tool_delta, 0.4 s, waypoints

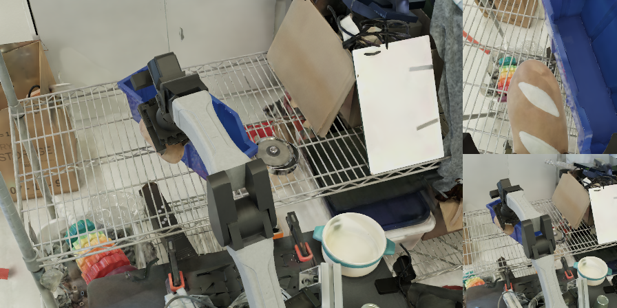R -126 943 870, -27 84 47, 87 0 49, 43. Camera 1116, 0 74 67, 100 0 0

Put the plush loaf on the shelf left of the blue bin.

R492402553493499508457
